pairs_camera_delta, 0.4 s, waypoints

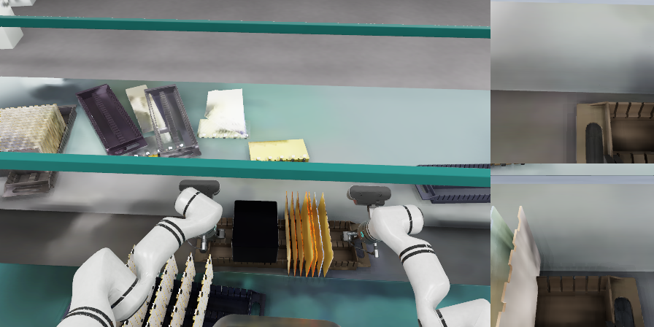R 304 213 991, 0 32 95, 100 1 -1, 3. L -99 209 993, 0 39 92, 100 1 0, 3. Camera 884, 0 -70 -71

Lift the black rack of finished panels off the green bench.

R: position x=-1 y=-3 z=-4 rotation rx=+0.0 ry=-0.2 rz=-0.2 grip=-3 | L: position x=+0 y=-4 z=-5 rotation rx=+0.1 ry=+0.0 rz=-0.1 grip=-3
